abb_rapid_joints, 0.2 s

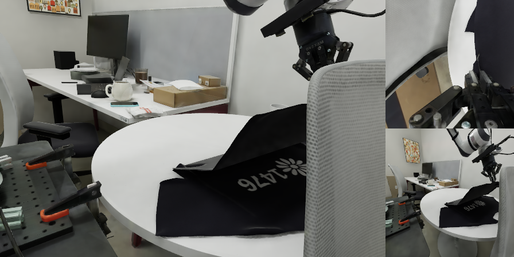R joints -10 30 -9 -95 -29 129 4, 648 -299 258, -2 -47 -88, 5 88 -47, 9. Camera 81 -541 345, 60 73 -33, 79 -61 6
MoveAbsJ [-9.9,29.6,-9.1,-94.7,-29.2,128.6,3.5], vmax, fine, tool0;
g_MoveTo 8.9;

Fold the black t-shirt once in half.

MoveAbsJ [-7.9,32.5,-12.4,-96.3,-36.2,132.8,9.2], vmax, fine, tool0;
g_MoveTo 0.0;
